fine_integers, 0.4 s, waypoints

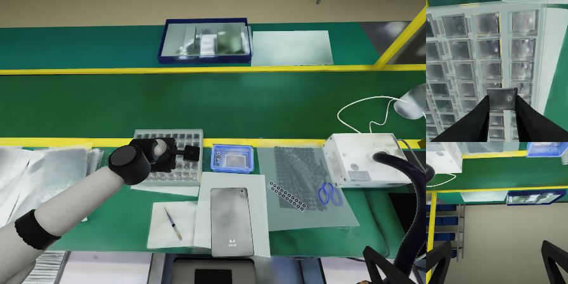R 279 -262 380, 79 -3 -61, 5 100 1, 89. L 517 129 96, 8 -8 -99, -100 3 -8, 25. Camera 298 -26 652, 47 3 -88, 1 -100 -3
27923,-26244,38021,591,22268,-98,8935,51740,12854,9644,-21798,22534,-1684,2455

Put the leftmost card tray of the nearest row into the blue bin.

27923,-26244,38021,591,22268,-98,8935,55694,-2752,8984,-21060,22367,-3556,2120
